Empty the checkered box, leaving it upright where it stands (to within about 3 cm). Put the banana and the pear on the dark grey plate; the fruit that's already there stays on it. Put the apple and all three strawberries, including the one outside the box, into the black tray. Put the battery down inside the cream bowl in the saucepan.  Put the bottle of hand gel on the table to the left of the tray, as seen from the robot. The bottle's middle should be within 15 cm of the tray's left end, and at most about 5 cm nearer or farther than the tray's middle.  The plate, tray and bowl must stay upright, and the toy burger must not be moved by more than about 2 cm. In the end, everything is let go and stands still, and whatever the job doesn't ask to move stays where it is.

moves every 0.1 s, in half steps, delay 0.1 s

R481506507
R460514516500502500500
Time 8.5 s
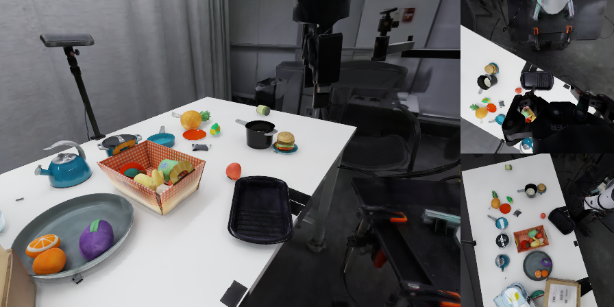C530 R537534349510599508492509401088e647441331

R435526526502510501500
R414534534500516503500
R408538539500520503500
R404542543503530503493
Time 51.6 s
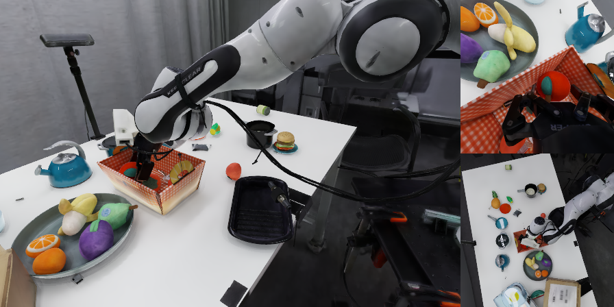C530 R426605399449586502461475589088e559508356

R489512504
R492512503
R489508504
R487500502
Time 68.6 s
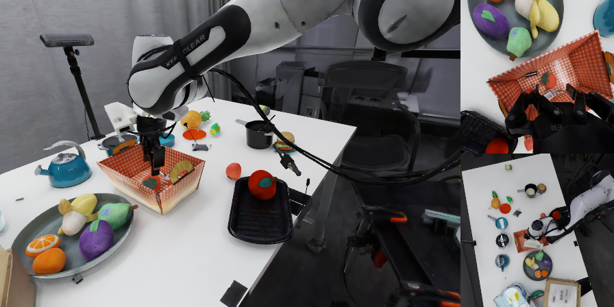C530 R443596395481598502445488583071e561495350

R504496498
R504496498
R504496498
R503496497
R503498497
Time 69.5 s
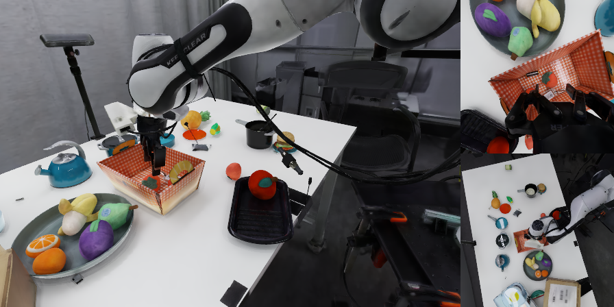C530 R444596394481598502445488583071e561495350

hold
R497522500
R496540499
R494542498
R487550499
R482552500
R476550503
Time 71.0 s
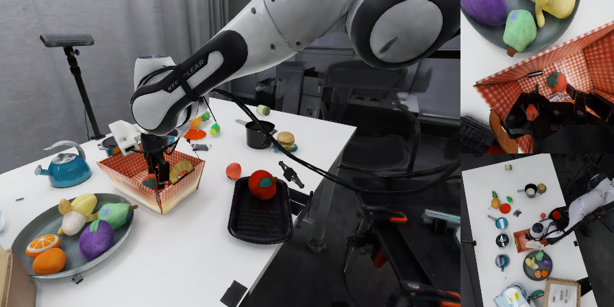C530 R445607393485599502444490582071e559501350

R471524506499502507500
R472518508499502507500
R475514507499500507500
R475514507499500507500
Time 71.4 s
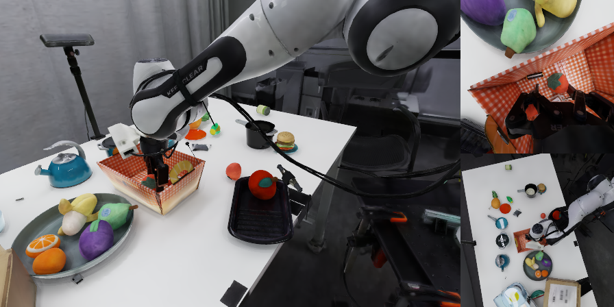C530 R444609393485599502444489582071e559503350

R477514509499500507500
R478512507499500507500
R480508504498500506500
R484502500
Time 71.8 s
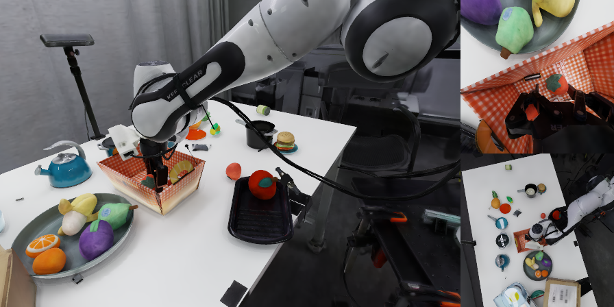C530 R443610394483599503444488582071e558505351

R489496498
R494494498
R498494496
R504496495
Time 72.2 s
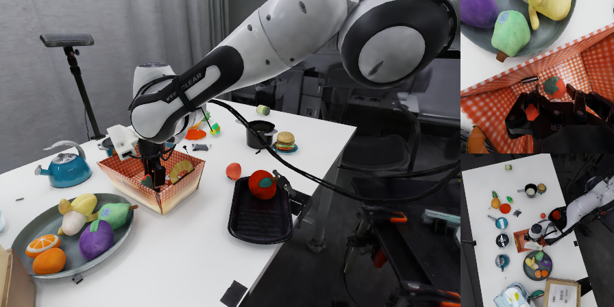C530 R441611394481598502445488582071e558507352

R505498497
R507500498
R507500498
R507500498
R507500498
R507500498
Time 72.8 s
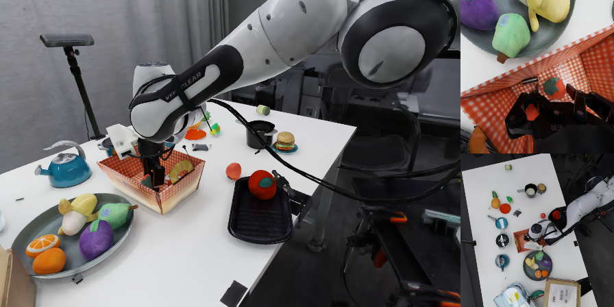C530 R440610394481598502445488583071e558507352

R507500498
R507500498
R507498498
R504496498
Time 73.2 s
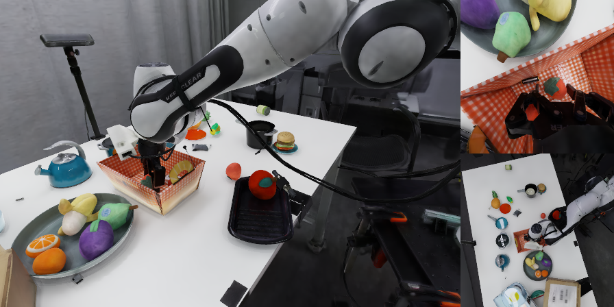C530 R441611394481598502444488582071e558507352

R504496498
R503494500
R504494498
R501496498
hold
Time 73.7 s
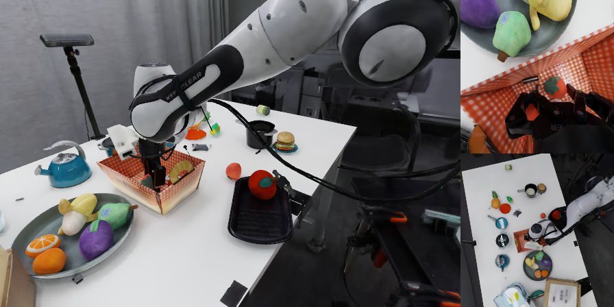C530 R441611394481598502444488582071e558507352

hold
hold
hold
R500504500500500500480
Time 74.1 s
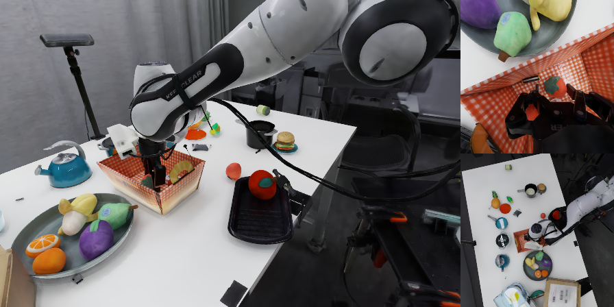C530 R441610394482598501444488582071e558506352

R498506499500500500480
R498506499500500500460
R498506499500500500460
R500506500500500500460
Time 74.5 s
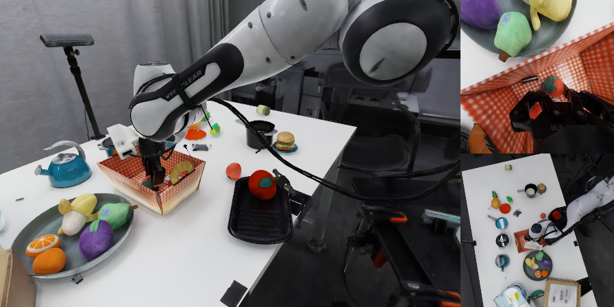C530 R441610394482598501444488582046e558506352

R500508500500500500460
R500508500500500500460
R500508500500500500460
R500508500
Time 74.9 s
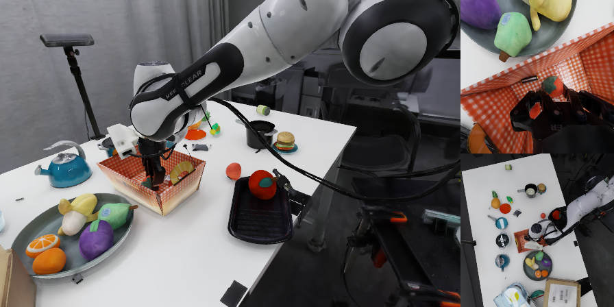C530 R441610394482598501444489582045e558506352

R500508500
R500508500
R500508500
R500486500
R503464500
R506428500
R508392499
R514352499
R521326500
R524362500
